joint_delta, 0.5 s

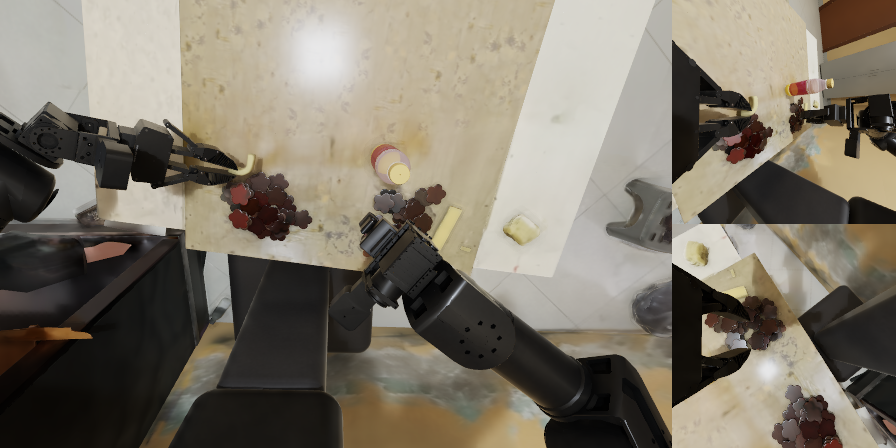R joints -12 -51 46 -123 48 1 95, 238 -195 65, -14 -6 -99, 61 78 -13, 49. L joints -50 46 -83 -74 31 -20 -61, 356 78 91, -29 -80 -53, -94 34 0, 9. Camera 460 -101 695, -31 -1 -95, 2 -100 0

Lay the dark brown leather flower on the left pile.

R418525595553509476504499 L488476514585517462450493
